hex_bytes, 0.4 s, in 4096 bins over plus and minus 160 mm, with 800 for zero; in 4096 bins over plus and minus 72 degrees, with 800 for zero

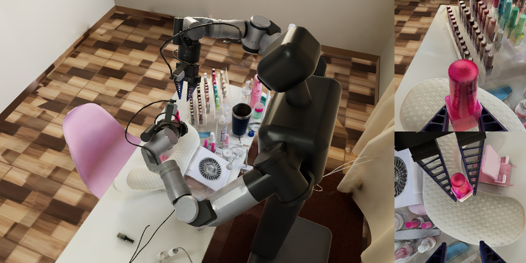R -59 913 950, -15 88 -44, -89 8 45, 33. L -85 994 895, 19 46 87, 98 0 -21, 27. Camera 1217, 0 76 64, 100 0 0

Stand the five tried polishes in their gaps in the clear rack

8FD82782E80784D738ACE7FE8048008008027FFFFF
